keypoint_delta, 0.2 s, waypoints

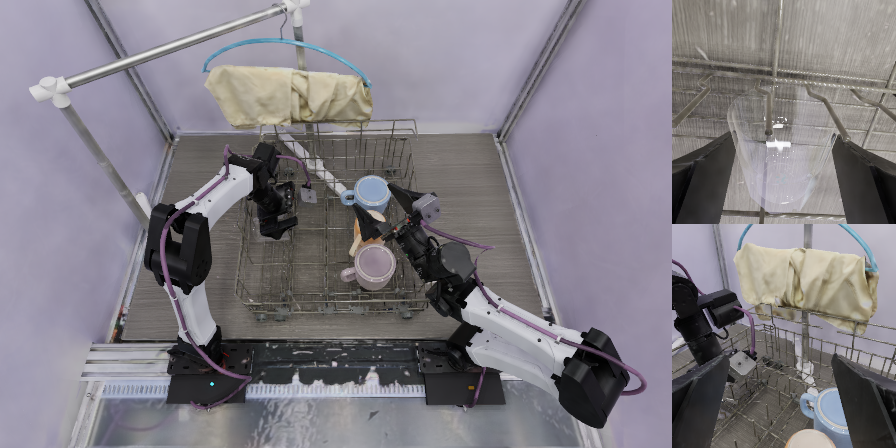R 78 633 427, -53 -35 77, 82 2 57, 88. L -165 878 509, 37 93 2, 12 -3 -99, 78. Camera 970, -1 87 50, 100 1 0

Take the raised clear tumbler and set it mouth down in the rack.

R503504502500501505513496502 L512489500480505508491504479
